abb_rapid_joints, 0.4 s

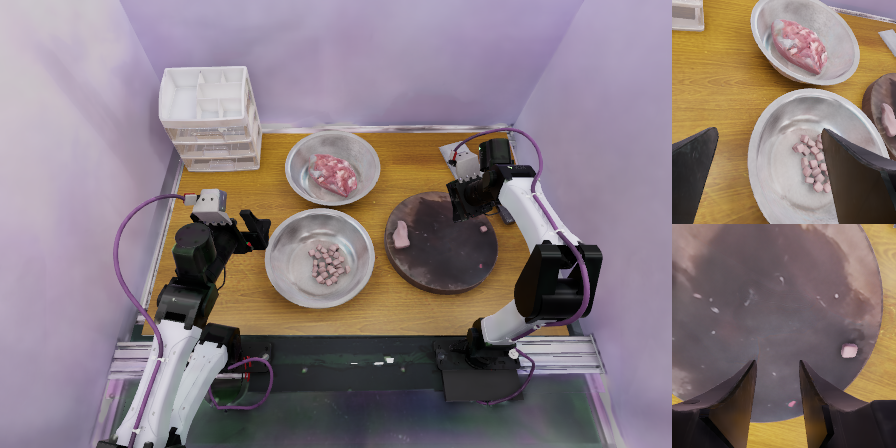R joints -1 89 72 -49 -10 -22, 335 -292 133, 38 17 -91, 38 -92 -1, 34. L joints -11 30 36 -19 4 -17, 251 236 247, 94 -25 -25, -17 -94 30, 86. Camera -169 45 965, 50 -1 -87, -1 -100 0
T_ROB_R: MoveAbsJ [-1.1,89.5,71.5,-49.0,-9.5,-21.5], vmax, fine, tool0;
T_ROB_R: g_MoveTo 34.4;
T_ROB_L: MoveAbsJ [-11.0,30.2,35.8,-19.4,4.1,-17.1], vmax, fine, tool0;
T_ROB_L: g_MoveTo 85.6;

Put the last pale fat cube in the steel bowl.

T_ROB_R: MoveAbsJ [-12.9,94.1,68.3,-43.7,-13.1,-30.2], vmax, fine, tool0;
T_ROB_R: g_MoveTo 34.1;
